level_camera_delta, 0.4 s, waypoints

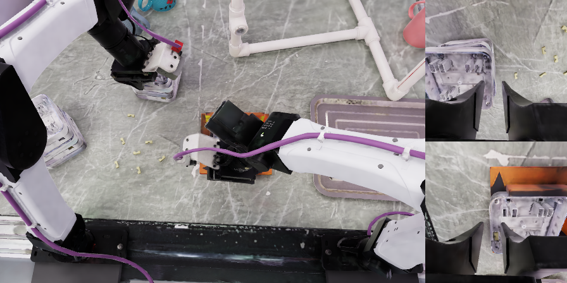R 34 673 170, -37 93 1, 2 -1 100, 31. L -171 605 366, 36 93 -9, -26 1 -97, 31. Camera 706, -2 94 34, 100 2 0

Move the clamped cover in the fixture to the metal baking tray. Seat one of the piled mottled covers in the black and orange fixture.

R499499499499501500469 L501501500499499500469
